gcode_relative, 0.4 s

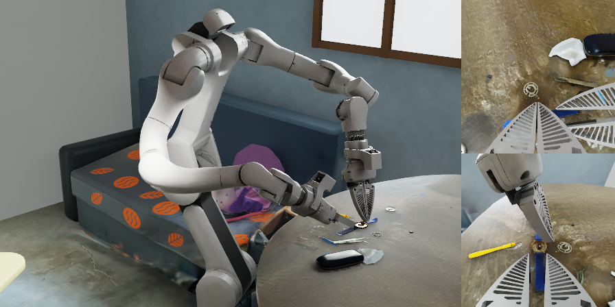R 477 -94 28, 47 69 -55, 83 -56 0, 27. L 527 -63 39, 24 -24 -94, -71 -71 1, 0. Camera 785 -1754 819, -36 87 -33, 92 39 0

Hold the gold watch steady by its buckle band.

T1 G91 G1 X3.6 Y2.1 Z-5.5 A0.4 B0.1 C0.5 S27.4
